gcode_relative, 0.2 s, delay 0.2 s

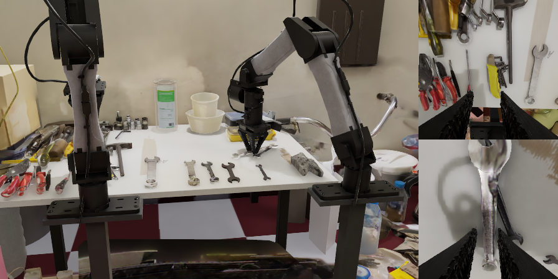R 347 -137 15, 3 -2 -100, -92 -40 -2, 31. L 261 346 166, 20 0 -98, -1 -100 0, 39. Camera -845 166 456, 94 -13 -32, -14 -99 0

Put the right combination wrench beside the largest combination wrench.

T1 G91 G1 X0.7 Y0.4 Z0.4 A0.2 B-0.3 C-0.1 S5.1
T2 G91 G1 X0.0 Y0.0 Z0.0 A0.0 B0.0 C0.0 S40.3
